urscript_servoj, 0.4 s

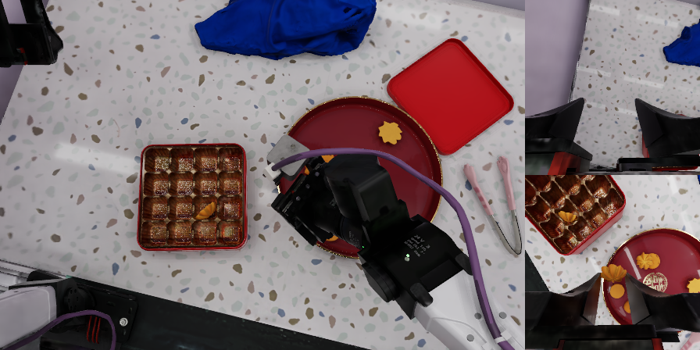R joints 44 86 59 -23 -14 -16, 250 -22 117, 28 61 -74, 91 -42 0, 43. L joints 18 83 78 -41 4 4, 371 416 219, 68 15 -72, 22 -98 1, 89. Camera 145 19 735, 21 4 -98, 22 -97 1
servoj([0.7602, 1.4982, 1.0286, -0.3999, -0.2415, -0.2874]) # right
rq_move(131) # right
servoj([0.3112, 1.4546, 1.3677, -0.7080, 0.0666, 0.0697]) # left
rq_move(0) # left

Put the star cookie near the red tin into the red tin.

servoj([0.9485, 1.4793, 0.8956, 0.0930, -0.0888, -0.0608]) # right
rq_move(165) # right
